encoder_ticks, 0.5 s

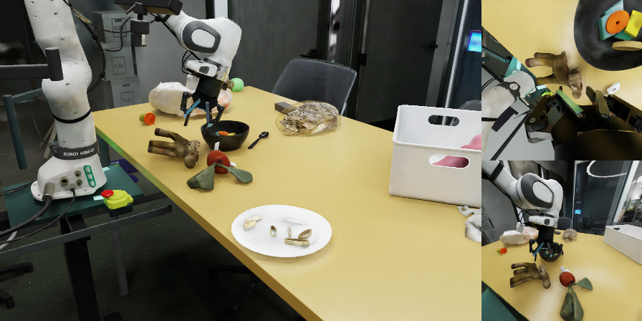R joints -23 -8 4 -141 -4 112 115, 334 -135 107, -38 5 -92, 68 -66 -32, 58. Camera -214 -1319 540, 48 79 -39, 85 -52 -1
1787,1962,2091,445,1999,3323,3354,58

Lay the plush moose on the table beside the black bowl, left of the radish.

1792,1852,2085,518,2014,3146,3333,58
